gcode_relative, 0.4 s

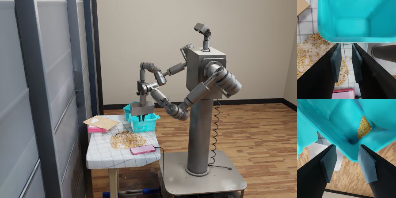R 401 -261 147, -1 5 -100, 23 -97 -5, 37. L 439 49 129, 3 -43 -90, -99 -16 4, 17. Camera 553 1716 885, -9 -93 -34, -100 10 0

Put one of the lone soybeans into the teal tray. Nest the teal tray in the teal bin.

T1 G91 G1 X51.0 Y-82.6 Z1.0 A2.6 B0.7 C-0.3 S37.2
T2 G91 G1 X-61.3 Y18.0 Z-67.5 A7.6 B-1.0 C-0.6 S15.6
